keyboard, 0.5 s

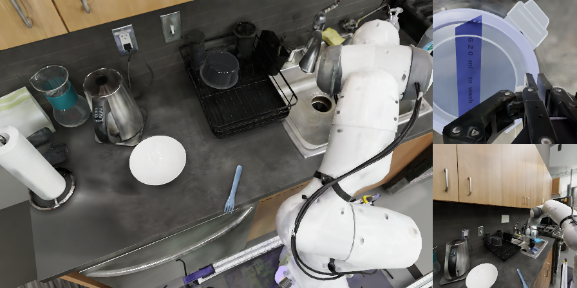R 509 1033 757, -6 100 0, -98 -6 -17, 10. Camera 1070, -1 86 51, 100 1 0

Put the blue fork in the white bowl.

> z21
